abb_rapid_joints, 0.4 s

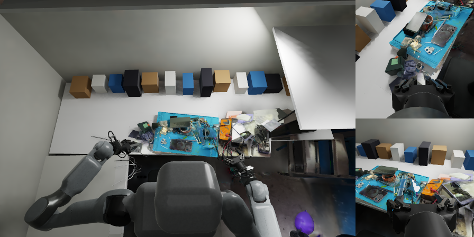R joints 42 -61 -106 139 42 -19 -18, 295 -324 206, 79 24 -57, 28 -96 -2, 89. L joints 91 -12 -39 -122 -30 33 34, 359 257 157, 35 -43 -83, -87 -48 -12, 22. Camera 26 -20 1382, 39 0 -92, -2 -100 -1
T_ROB_R: MoveAbsJ [42.5,-61.4,-105.9,138.8,41.9,-18.8,-17.7], vmax, fine, tool0;
T_ROB_R: g_MoveTo 89.4;
T_ROB_L: MoveAbsJ [91.2,-11.6,-38.7,-121.9,-30.0,33.2,34.3], vmax, fine, tool0;
T_ROB_L: g_MoveTo 22.4;

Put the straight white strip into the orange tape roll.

T_ROB_L: MoveAbsJ [34.6,-28.8,10.6,-114.0,8.4,40.3,70.4], vmax, fine, tool0;
T_ROB_L: g_MoveTo 12.4;
